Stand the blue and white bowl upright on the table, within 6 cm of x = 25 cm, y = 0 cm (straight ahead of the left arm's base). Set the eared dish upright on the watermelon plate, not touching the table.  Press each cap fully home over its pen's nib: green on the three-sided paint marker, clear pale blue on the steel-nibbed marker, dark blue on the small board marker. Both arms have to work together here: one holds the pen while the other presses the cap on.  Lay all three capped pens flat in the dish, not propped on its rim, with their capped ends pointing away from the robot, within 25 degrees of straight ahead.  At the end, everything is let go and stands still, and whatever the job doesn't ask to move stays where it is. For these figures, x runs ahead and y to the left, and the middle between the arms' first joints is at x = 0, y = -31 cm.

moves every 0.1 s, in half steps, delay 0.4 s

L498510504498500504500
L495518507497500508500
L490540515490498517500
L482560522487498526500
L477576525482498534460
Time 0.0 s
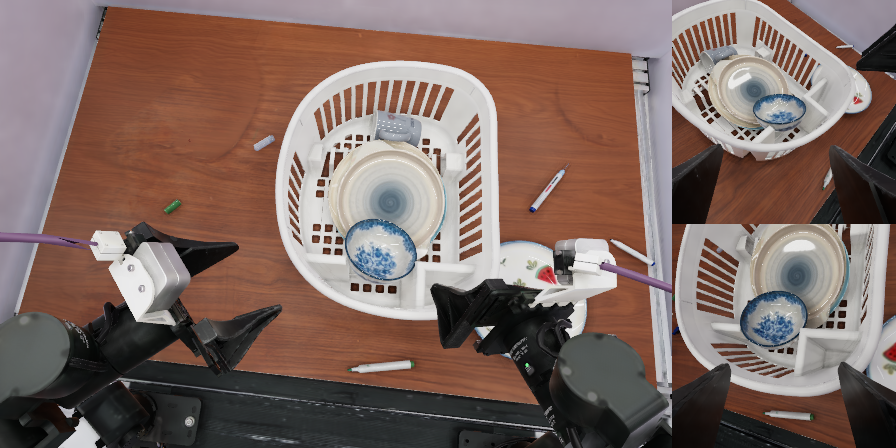C575 R545634263474549583592538507088 L483620264579520558561482423088

L472582523480500538460
L477562515485504532460
L473556513485504530479
L469552513487504530483
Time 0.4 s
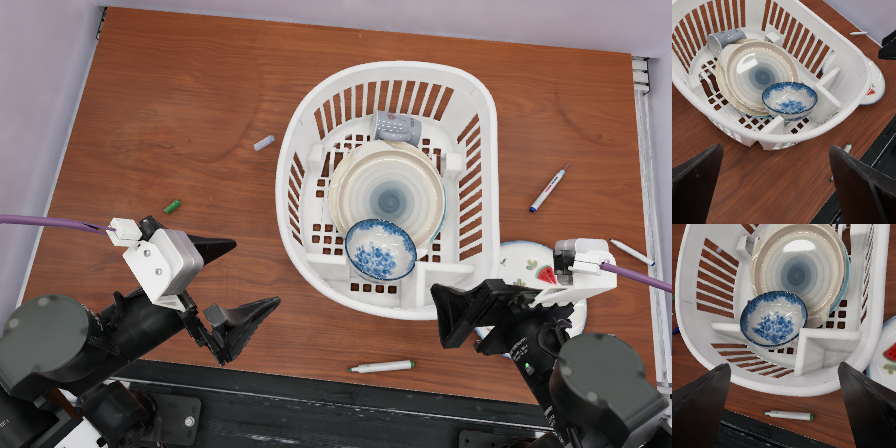C575 R545634263474549583592538507088 L480628268574531560566483427077

L473536513491504525493
L467542514487506528500
L463548514485506530500
L467538514487506526500
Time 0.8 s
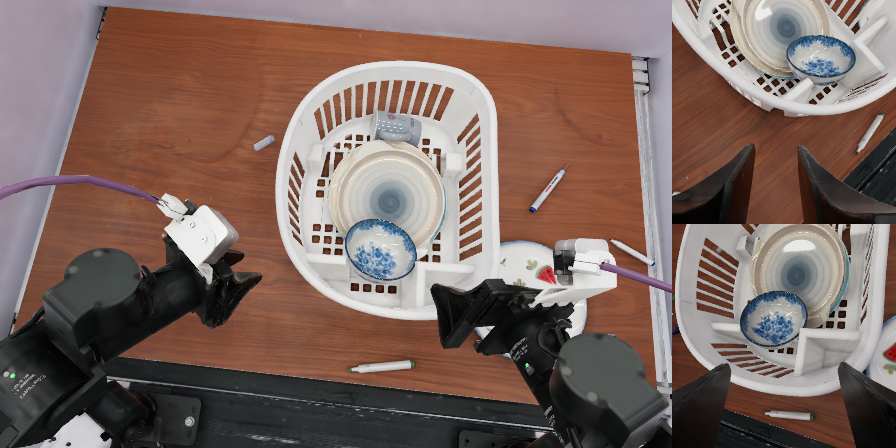C575 R545634263474549583592538507088 L475643271563554555571488431029

L463546512485506528500
L459548511483506530500
L463536512487506526500
L455542513485506528500
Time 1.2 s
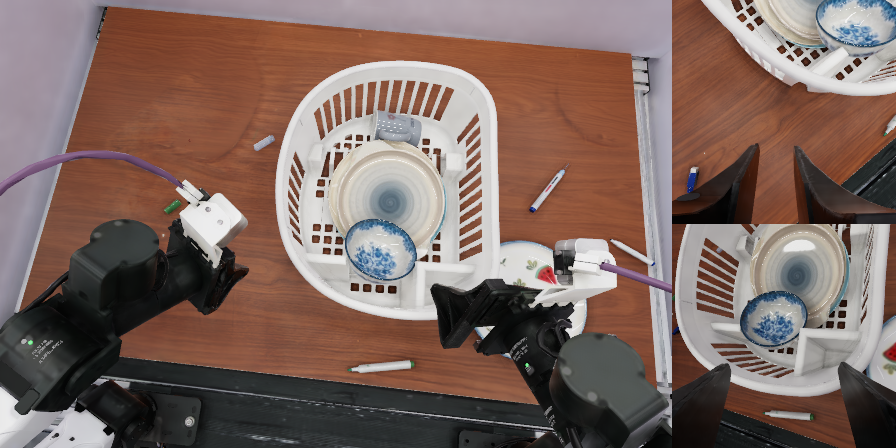C575 R545634263474549583592538507088 L469652274553568550573492432029

L447544514483504530500
L451536515487504528500
L445540514485504530500
L439542515483506532500
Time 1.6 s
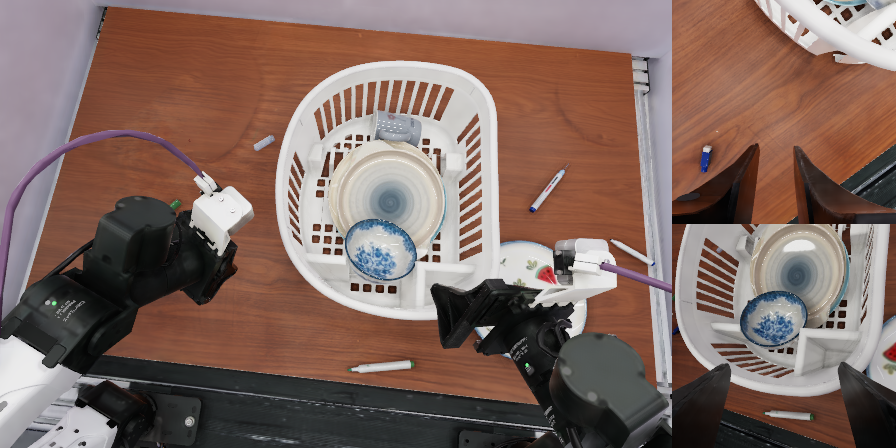C575 R545634263474549583592538507088 L463661275544580542573495432029

L443534516487504530500
L437538515483504532500
L437536513483504530500
L435532515485504530500
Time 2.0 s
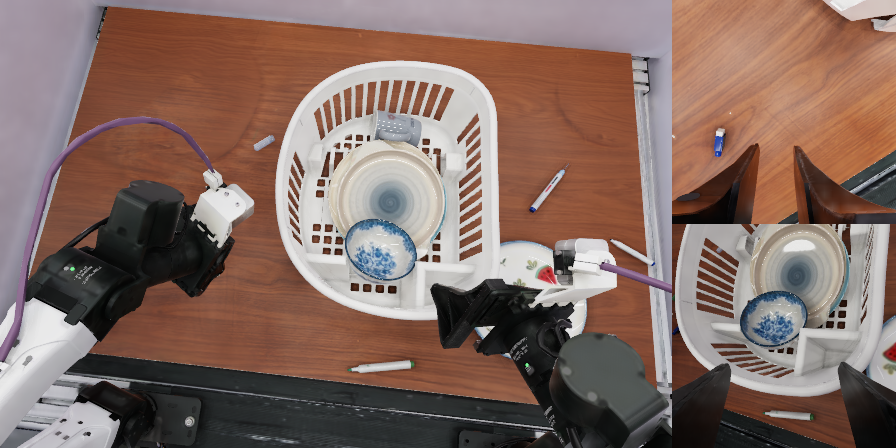C575 R545634263474549583592538507088 L455669277532589533574499432029

L453518511490504521500
L460512506492506519500
L464508506494506517500
L463510508492504517500
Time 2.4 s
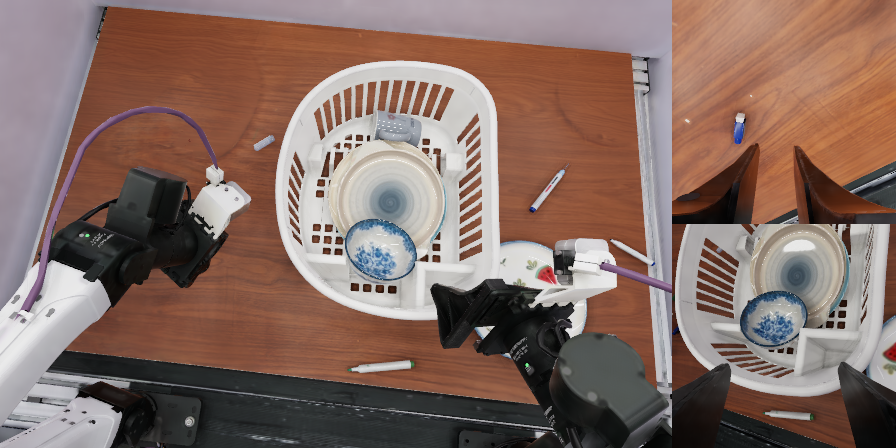C575 R545634263474549583592538507088 L448676279520595526574502432029

L464510506492502515500
L470506505491502513500
L476500505495502511500
L478500504495502509500
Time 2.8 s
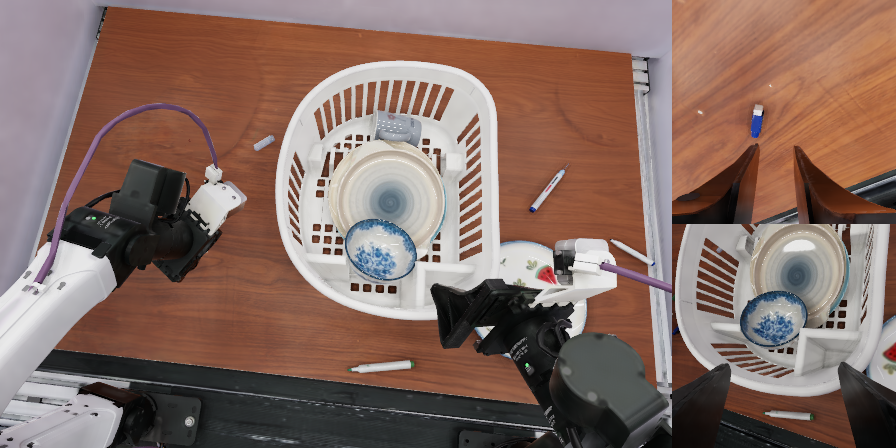C575 R545634263474549583592538507088 L442680280512597521572506431029

L478500502495502509500
L476502503493502509500
L478502502493502509500
L484498502495502507500
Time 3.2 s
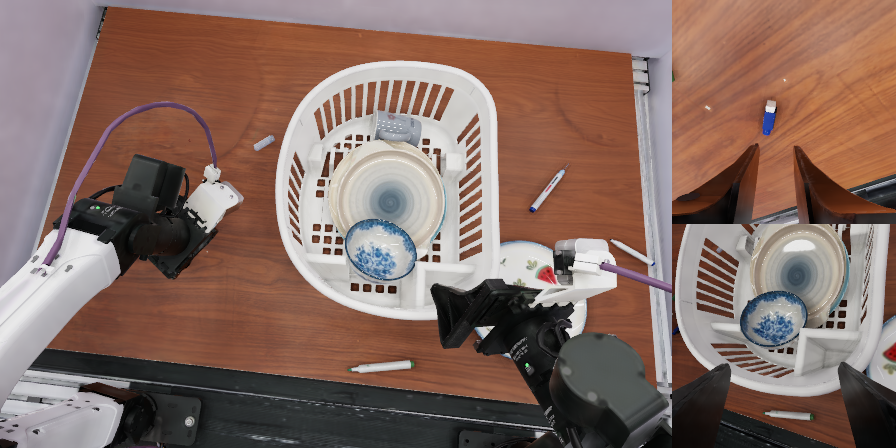C575 R545634263474549583592538507088 L439681281508598519572508431029

L488494499
L492492499
L494490499
L494490499
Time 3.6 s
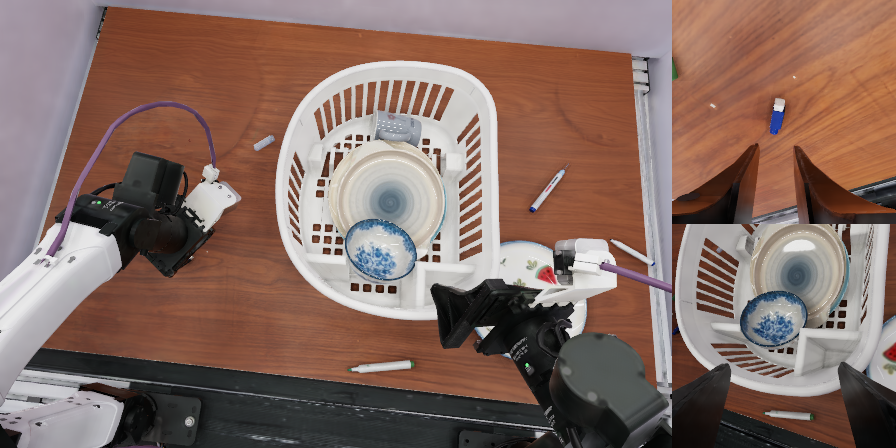C575 R545634263474549583592538507088 L437683282505598517571508430029

L494490499
L494492499
L496498496
L498500496
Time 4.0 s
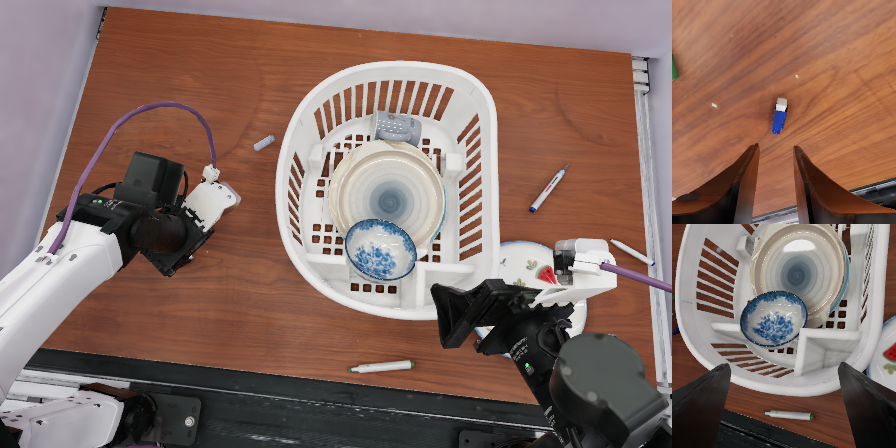C575 R545634263474549583592538507088 L437683282505599517571508430029

hold
hold
hold
hold
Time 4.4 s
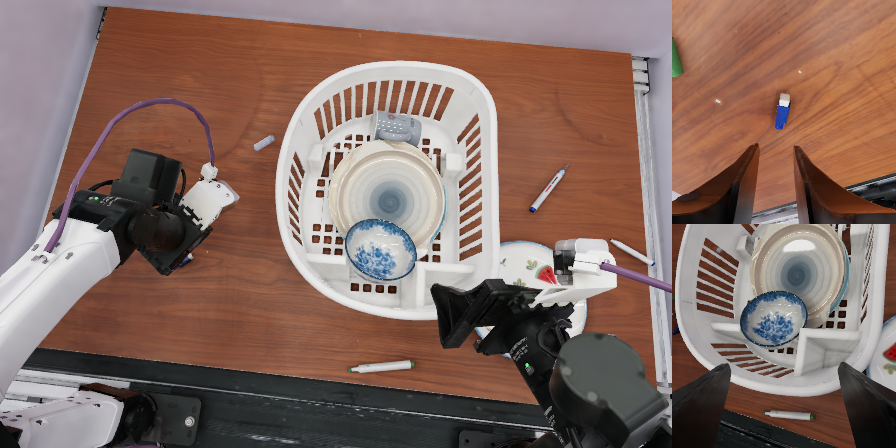C575 R545634263474549583592538507088 L436682281504599516571508430029

L504518504494504503500
L507534505488510503500
L509544507483514506500
L509538507486514504500
L507528507490512503500
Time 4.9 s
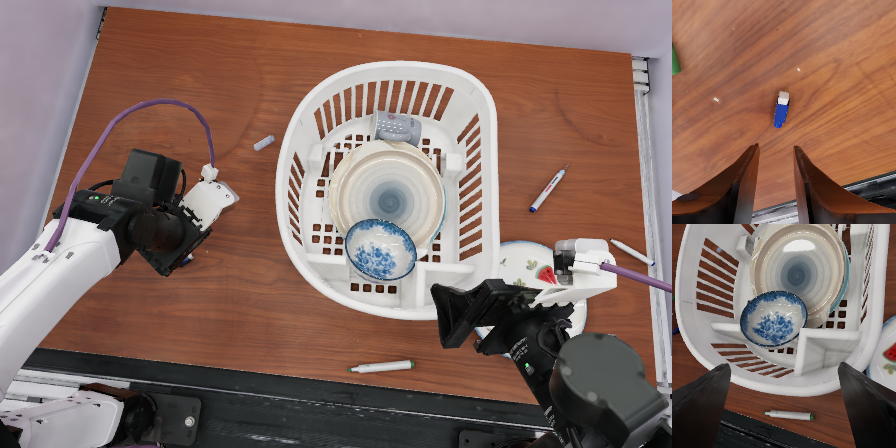C575 R545634263474549583592538507088 L436683281503599514570507429029

L509520505494512501500
L509518505496512500500
L508520503494510501500
L508518503496510500500
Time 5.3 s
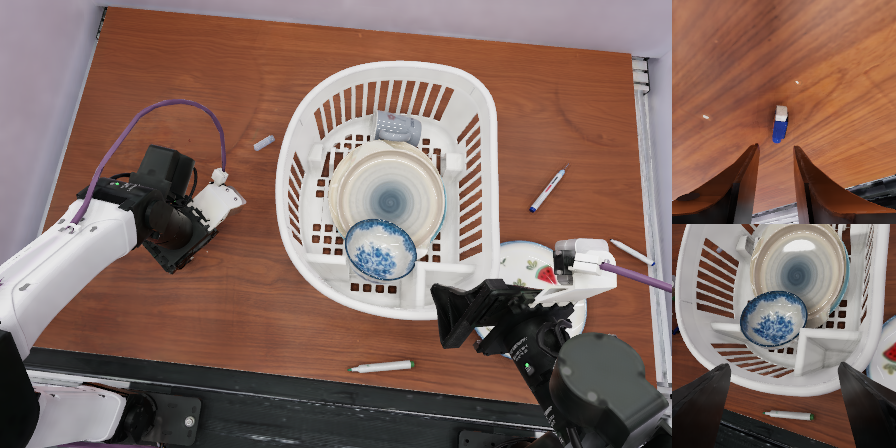C575 R545634263474549583592538507088 L436689282501600504567502426029

L511516505496510500500
L510516503496510500500
L511512505498508500500
L510508503500506500500
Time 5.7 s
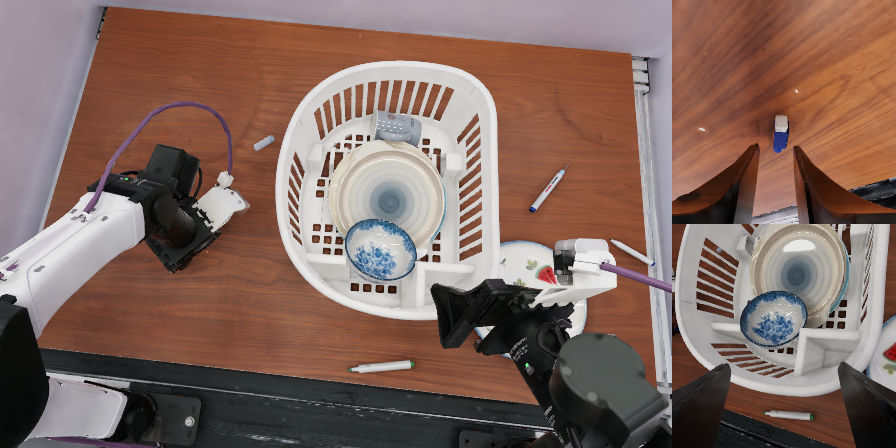C575 R545634263474549583592538507088 L436691282500600500565500424029

L510504503
L510500503
L510500503
L510500503
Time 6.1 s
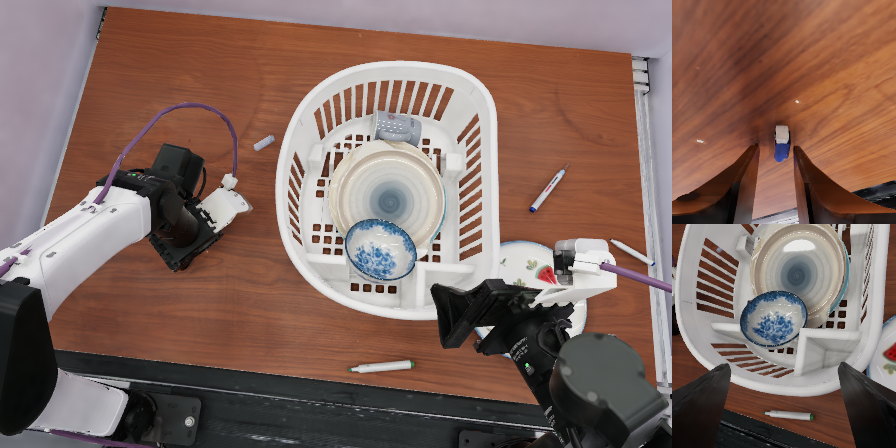C575 R545634263474549583592538507088 L436693282499600497563498422029

L508500503
L504500504
hold
hold
hold
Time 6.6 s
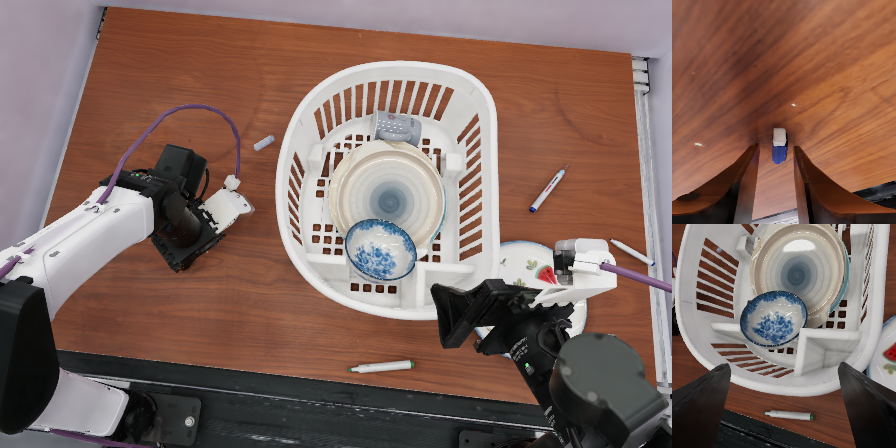C575 R545634263474549583592538507088 L437693282499600498562499421029

hold
hold
L498504496
L495510494
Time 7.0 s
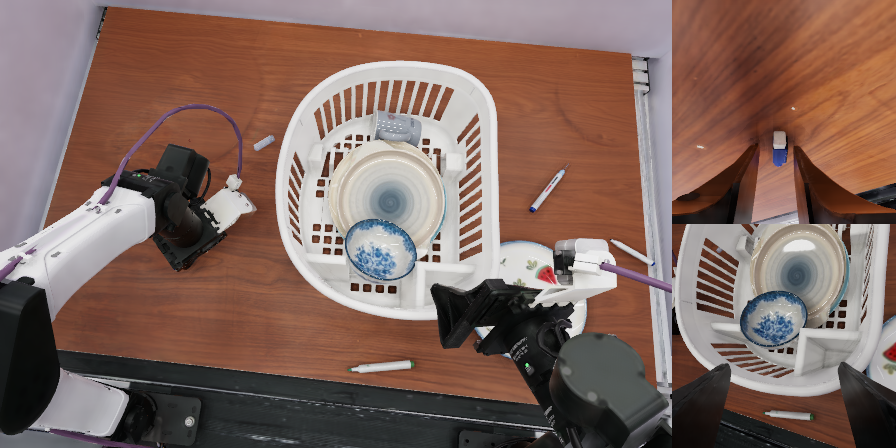C575 R545634263474549583592538507088 L437694282500600499562499421029

L495512492
L495512489
L492512485
L492510485
L495508487496500500472
L495508487496500500472
L494508485496500500482
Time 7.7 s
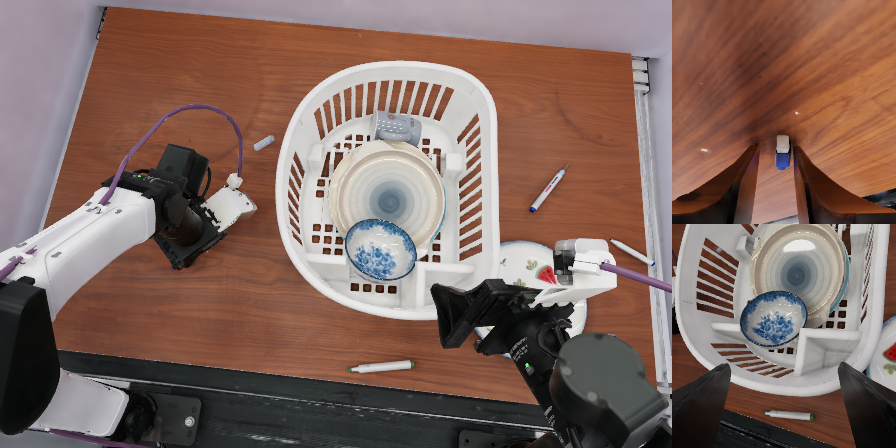C575 R545634263474549583592538507088 L437694283500600500561500421029

L494508485496500500491
L495508487496498500491
L495508487496498500490
L496500486496496500490
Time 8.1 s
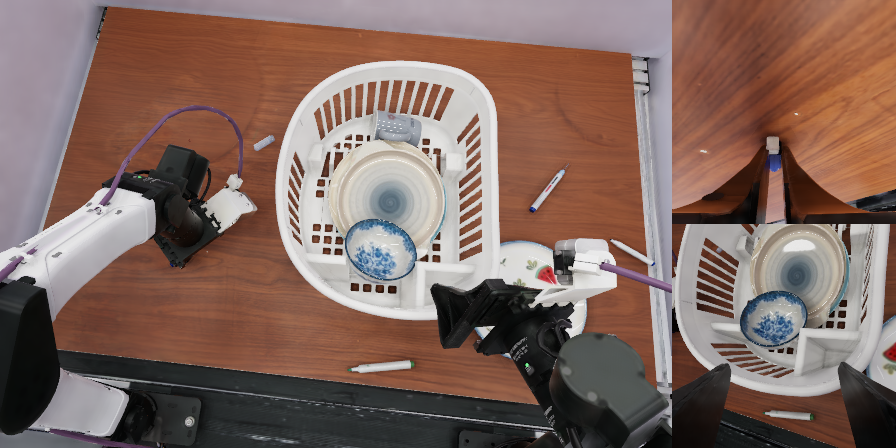C575 R545634263474549583592538507088 L437694283500600500561500421011

L498494486496494500490
L509484487496484500490
L519472488496474500490
L537466492496462500490
L557462502498454500490
L576466510500444500490
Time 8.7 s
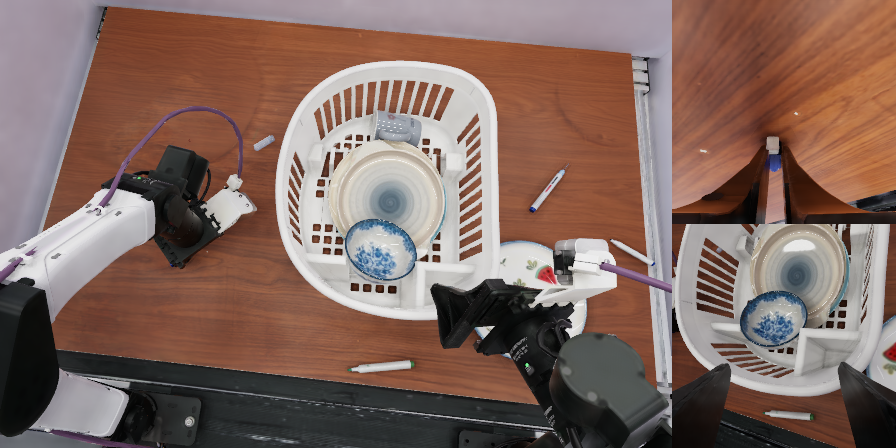C575 R545634263474549583592538507088 L437694283500600500563500422011

L581478509500438500490
L579492501496436500490
L570498496494440501490
L556496500496448500490
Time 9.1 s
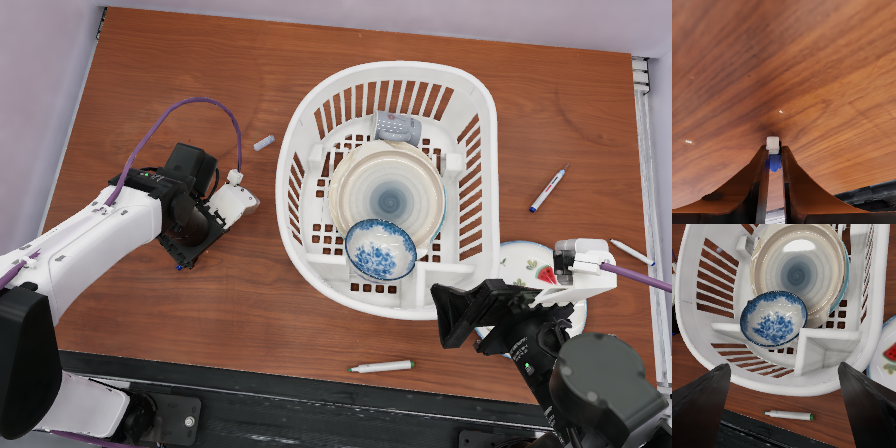C575 R545634263474549583592538507088 L443690283500600501573501432011

L547498503496456500490
L539502504498464500490
L535504504498470500490
L528504503498478500490
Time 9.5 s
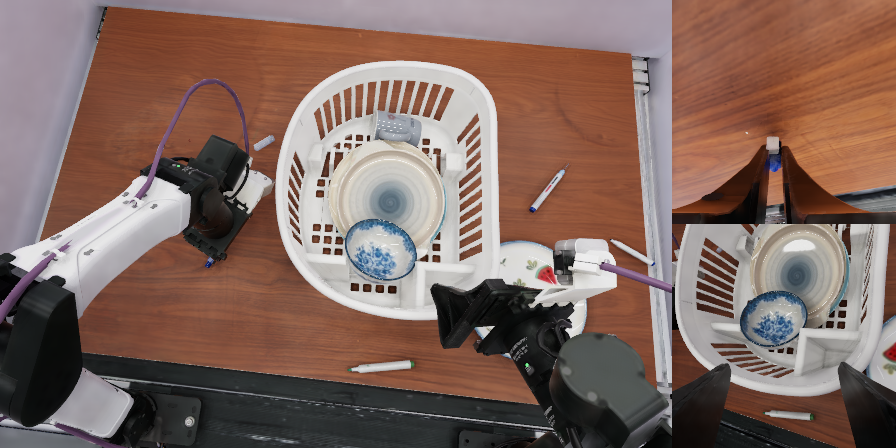C575 R545634263474549583592538507088 L455691284500600500588500453011

L523504504498484500490
L517506506500488500490
L515510508500490500490
L515508510502492500490
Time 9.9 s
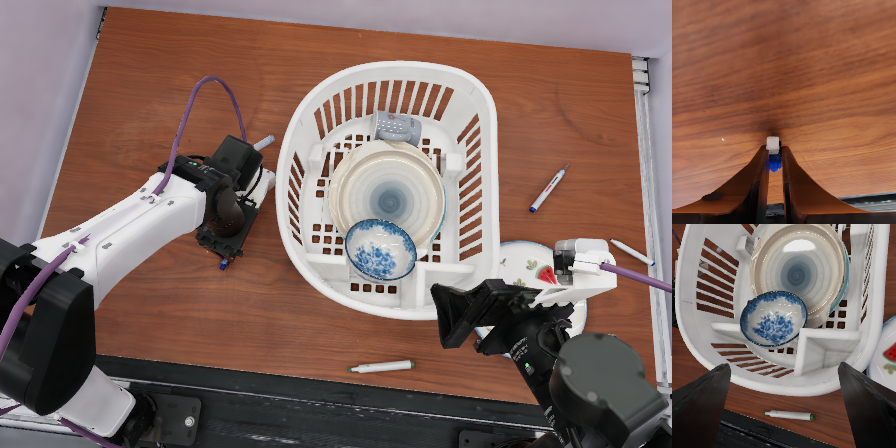C575 R545634263474549583592538507088 L458692283499600499593500463011

L515510510502494498490
L513508511502494498490
L513506509
L513506509
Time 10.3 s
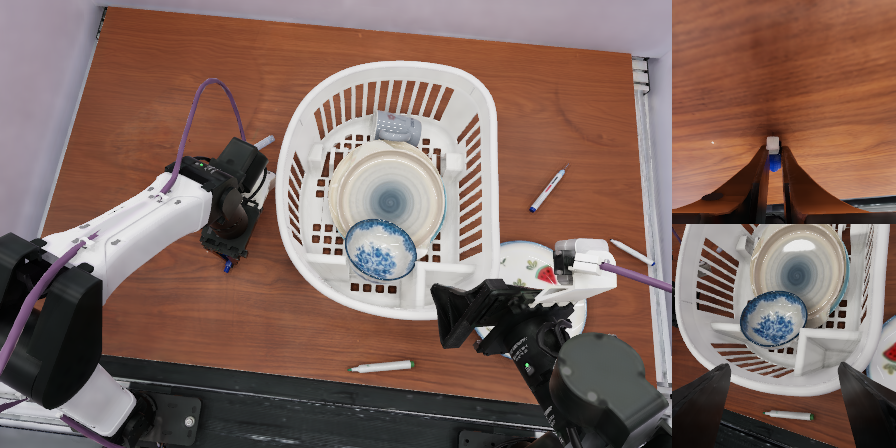C575 R545634263474549583592538507088 L459694282498600497594501466011

L513506509
L511506509
L511506509
L511506509
L511506509
L511506509
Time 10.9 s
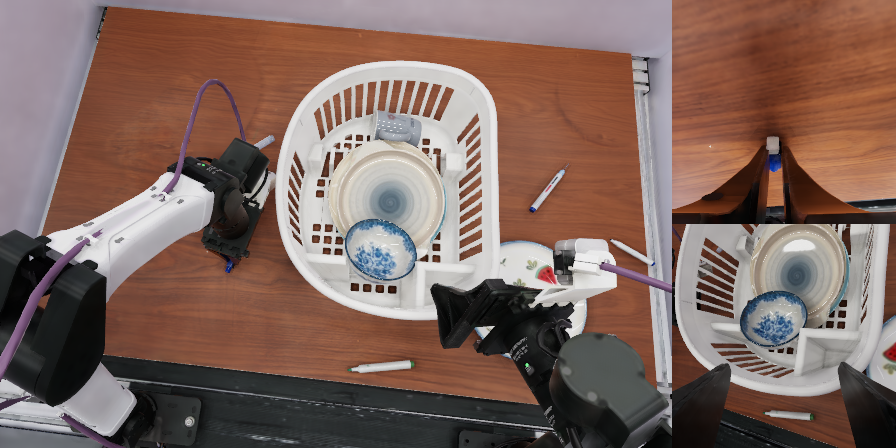C575 R545634263474549583592538507088 L459694282498600498595501467011

L505502506502498498518
L500500500502500498518
L500492500504500498517
L495484494506498497500
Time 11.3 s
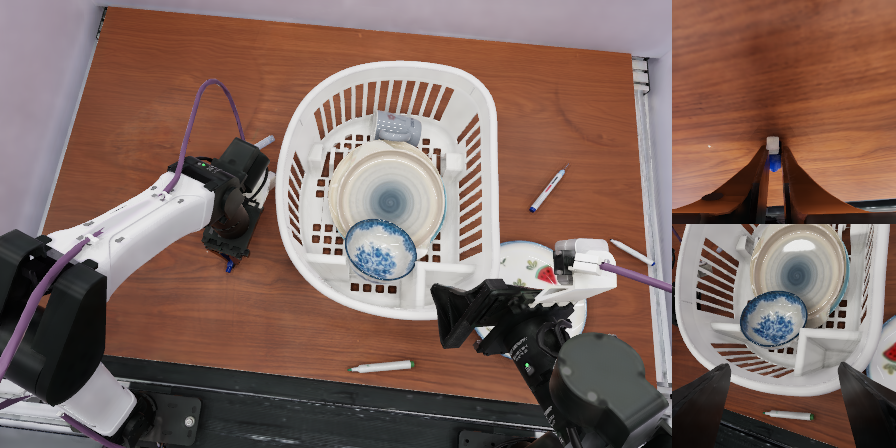C575 R545634263474549583592538507088 L459694283498600497595501468011

L491466495508498495500
L487446493511498491500
L486414500509496487500
L482390502506496483500
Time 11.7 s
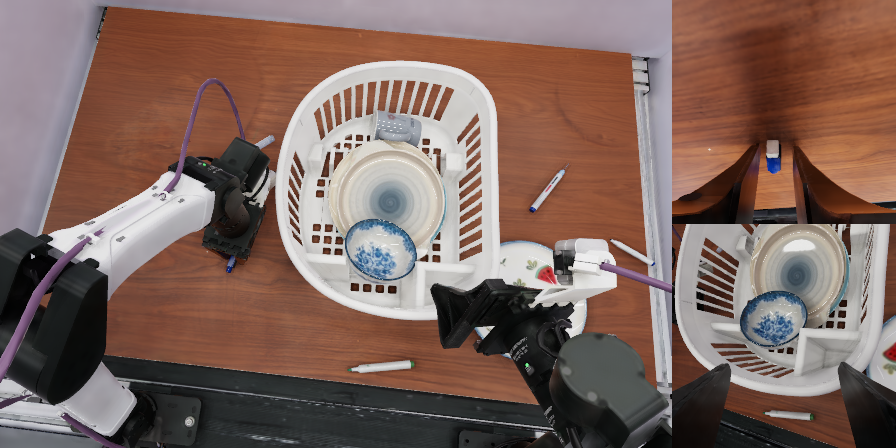C575 R545634263474549583592538507088 L459694283499600499595501468028

L485370508498498480500
L491356513492502479500
L516346516493512475508
L531344507495518472508
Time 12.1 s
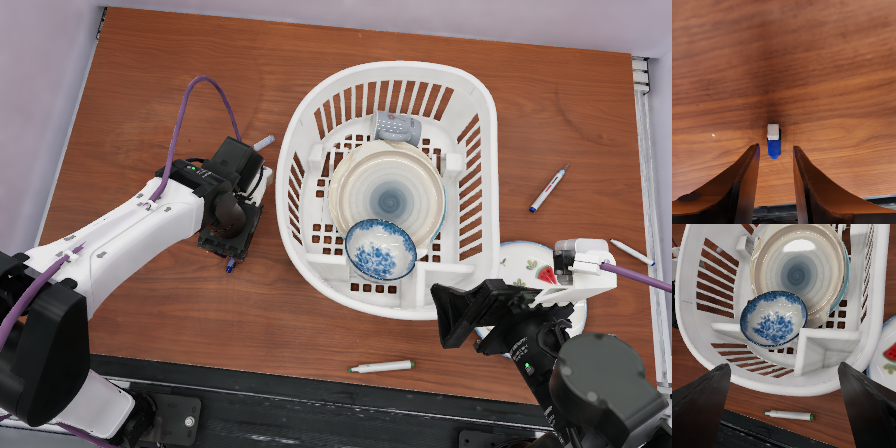C575 R545634263474549583592538507088 L458685284504600504595497470028

L550354497499524472506
L561364491503528472500
L579380489505532471500
L599394487507536473500
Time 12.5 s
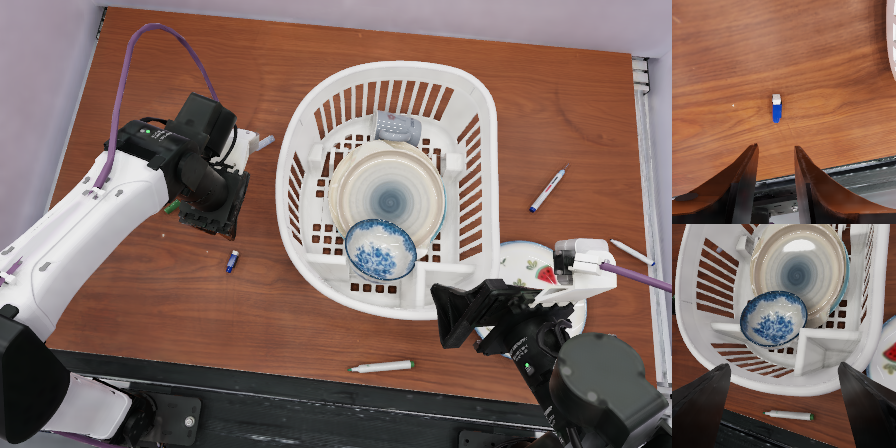C575 R545634263474549583592538507088 L462664292516598508594487468036

L603426487505536475500
L599452487504532479500
L587468488504528481500
L586484495502526486500
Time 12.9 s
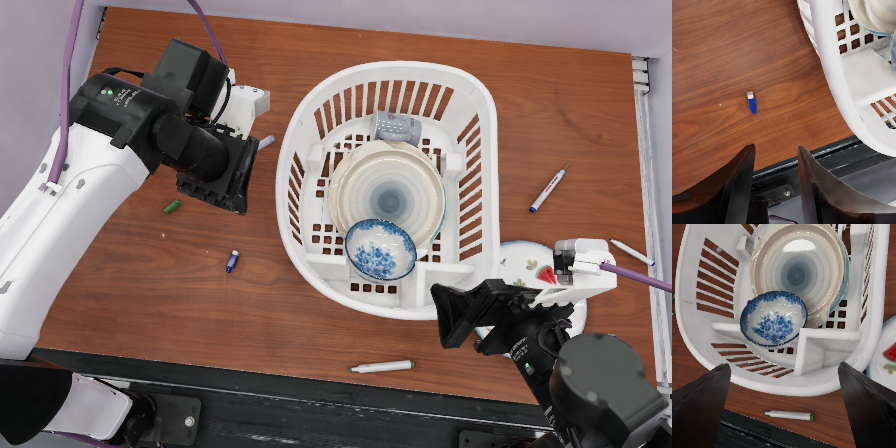C575 R545634263474549583592538507088 L472648295528595513588479457036

L591494500504524485500
L593500504504524485500
L591518504505522487500
L587526509505518487500
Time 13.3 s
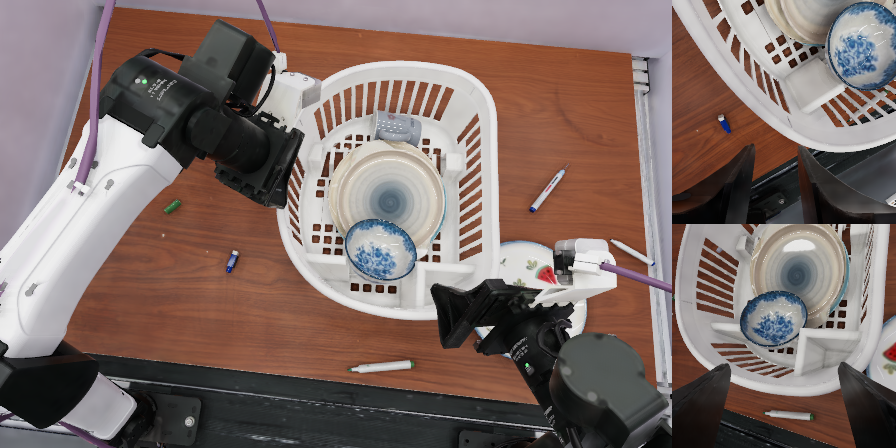C575 R545634263474549583592538507088 L486643295537592511579475445036

L584532511505516487500
L580540511503514490500
L576546512501512492500
L570546511501510492500
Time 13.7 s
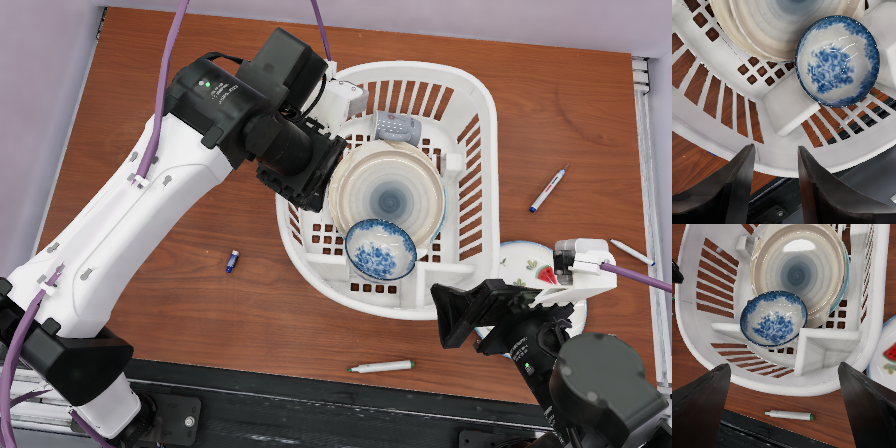C575 R545634263474549583592538507088 L500650294539592506573473437036

L553530508503508492500
L543522507503506492500
L537514508503504492500
L533518506501504494500
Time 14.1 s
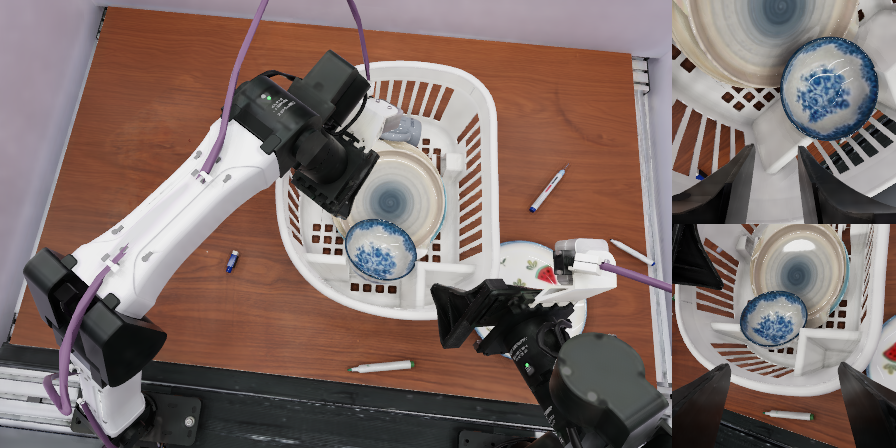C575 R545634263474549583592538507088 L509661295539592502569473433036

L530522503499504494500
L528516503499504494500
L525506503501502494500
L522502502501502494500
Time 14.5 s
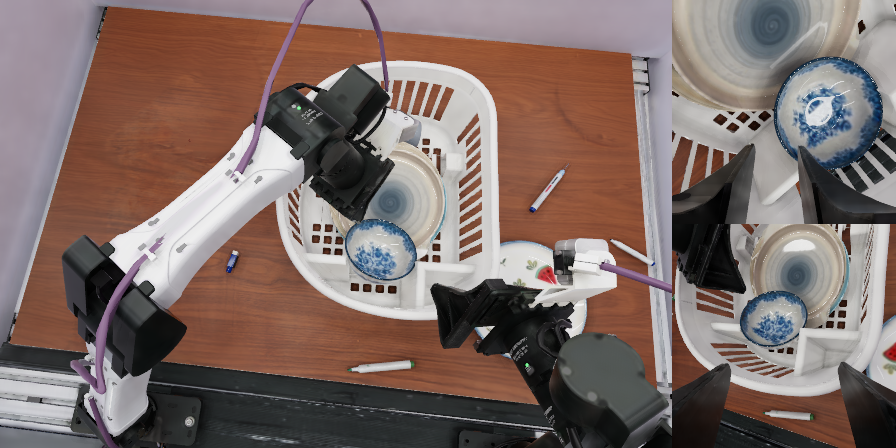C575 R545634263474549583592538507088 L512665296539592502568472432036

L520502502501502494500
L520504502
L518506502500502496500
L516504500
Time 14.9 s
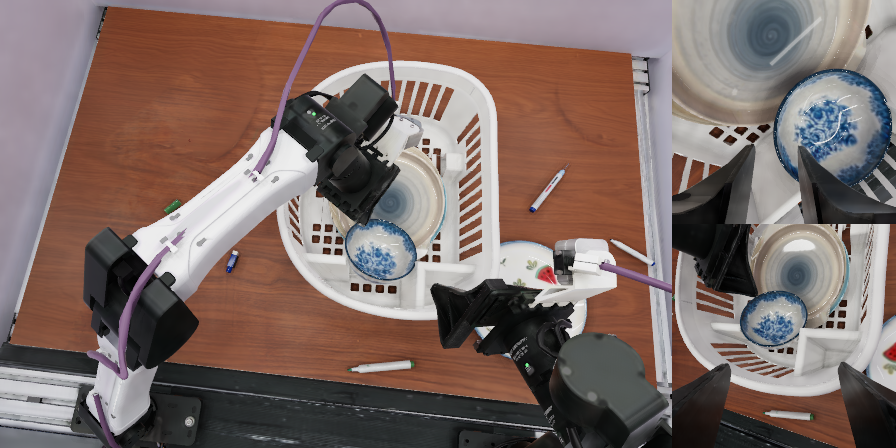C575 R545634263474549583592538507088 L514669296538592500567472432036

L514500498
L514490500
L512482503501502494500
L512482503503502494500
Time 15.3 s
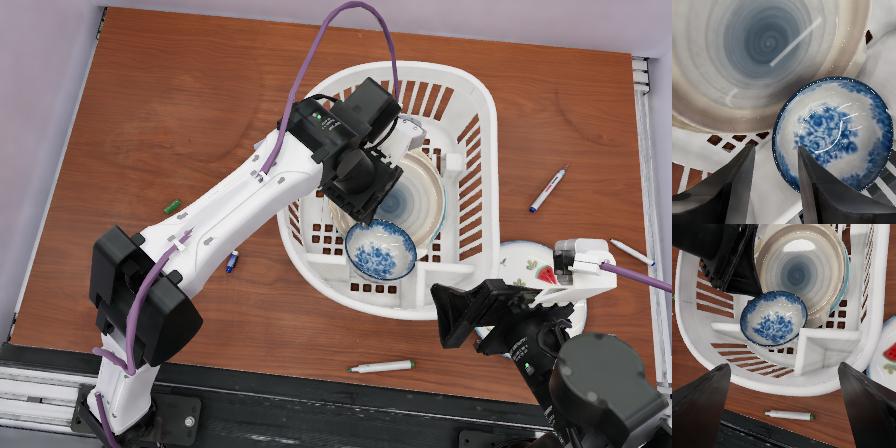C575 R545634263474549583592538507088 L515672296538593500567472431036

L512482503503500494500
L510486501501500494500
L508488499
L508488499
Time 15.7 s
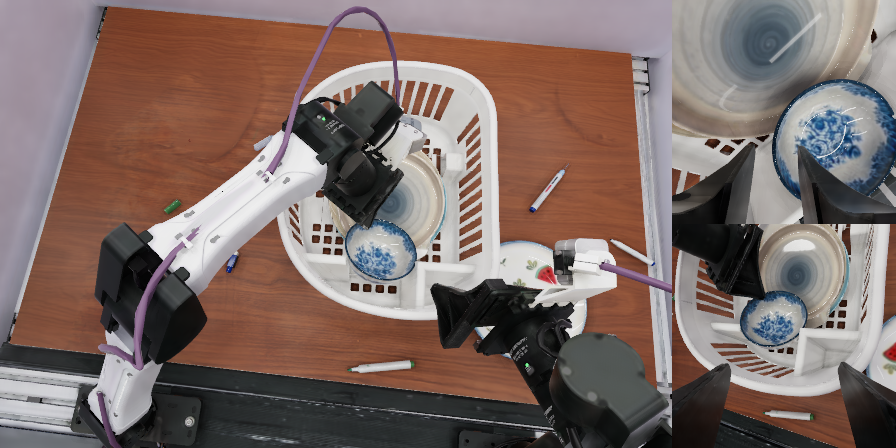C575 R545634263474549583592538507088 L516672296538593499567472431036

L506488499
L504490500
L502490500
L502490500
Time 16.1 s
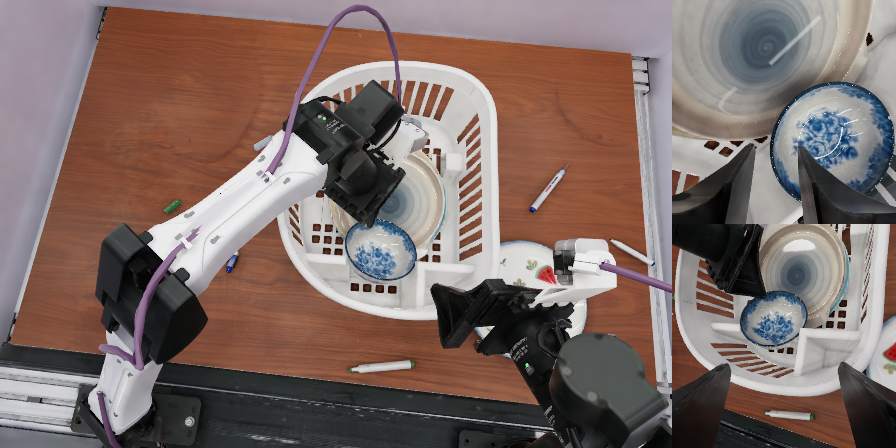C575 R545634263474549583592538507088 L516672296539592499567471431036

L500490500
L500492500
L500492502
L500492502
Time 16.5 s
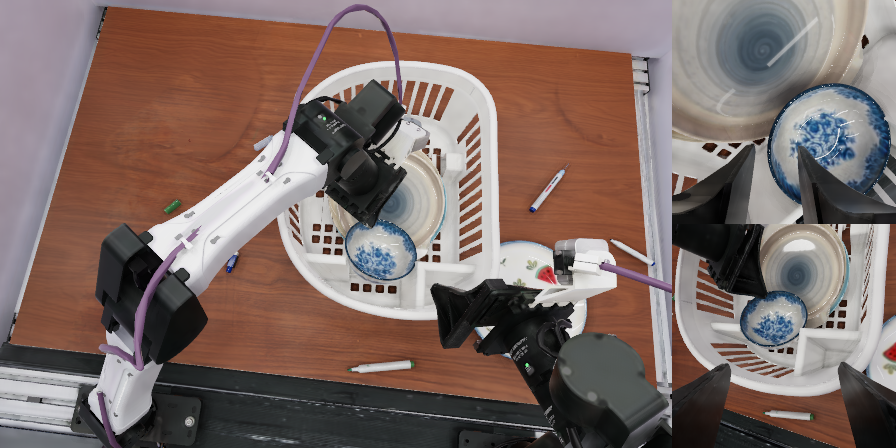C575 R545634263474549583592538507088 L517672296539592499567471431036

L500492500
L498494500
L498496498
L498496498
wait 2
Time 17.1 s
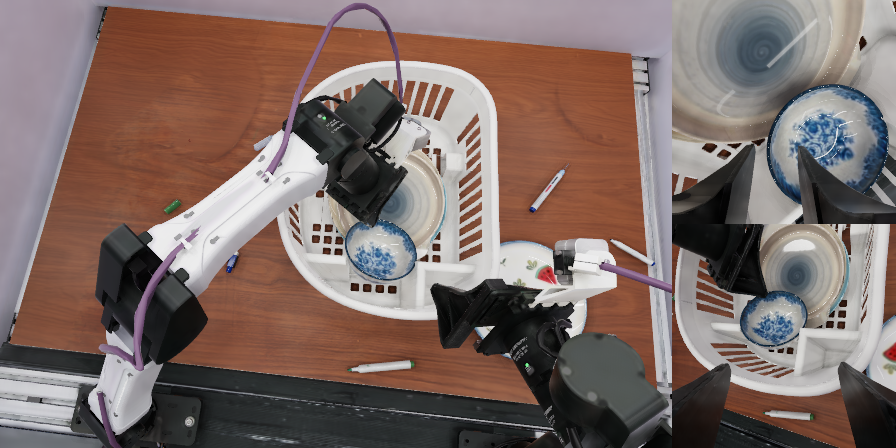C575 R545634263474549583592538507088 L517671296540592500567471431036

L498504498
L498506498
L498506498
L489524489495502507500
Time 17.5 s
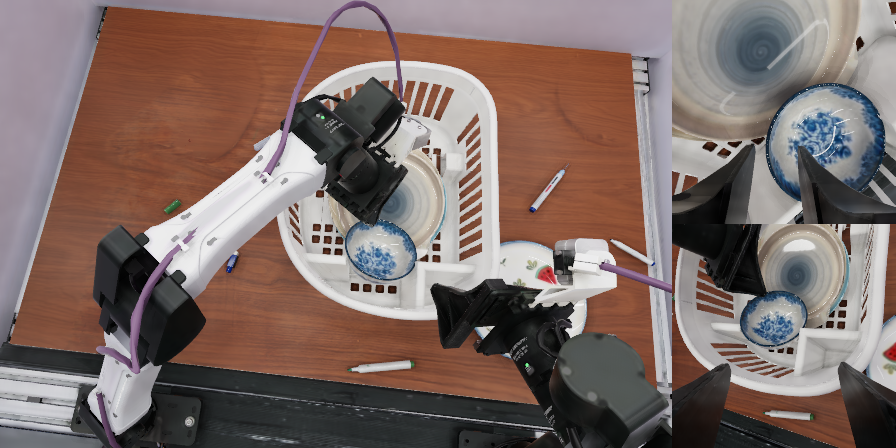C575 R545634263474549583592538507088 L517670296541591500566471431036

L478544478489502511500
L475558473486504516500
L476566468484504518500
L486550479489504513500
L486548481489502511500
L484548484489502511500
L485544488491502511500
